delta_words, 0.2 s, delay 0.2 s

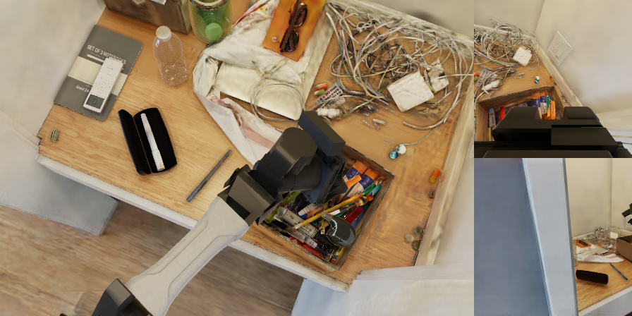R 195 853 167, 86 47 18, 43 -49 -76, 10. Camera 1007, 0 97 25, 100 0 0

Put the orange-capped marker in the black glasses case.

R left 65 up 35 away 30 tipaway 3 ccw 15 tipleft 6 close 10
